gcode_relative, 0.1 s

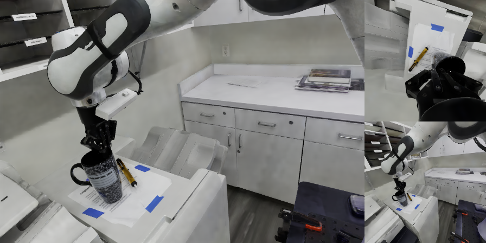R 686 41 139, 0 0 -100, -16 99 0, 7. Camera 170 402 508, 49 -75 -46, -86 -49 -13

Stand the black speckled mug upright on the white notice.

G91 G1 X0.0 Y0.0 Z0.0 A0.0 B0.0 C0.0 S34.3
